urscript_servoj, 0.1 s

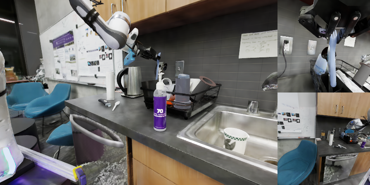R joints -12 6 -17 -117 -108 160 110, 624 -359 281, 56 -71 -43, -72 -67 16, 27. Camera -172 -570 240, 90 38 -19, 38 -92 -3
servoj([-0.2130, 0.0981, -0.2974, -2.0369, -1.8910, 2.7885, 1.9262])
rq_move(177)

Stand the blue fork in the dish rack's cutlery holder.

servoj([-0.2216, 0.1421, -0.2992, -2.0337, -2.0140, 2.7881, 2.0655])
rq_move(254)
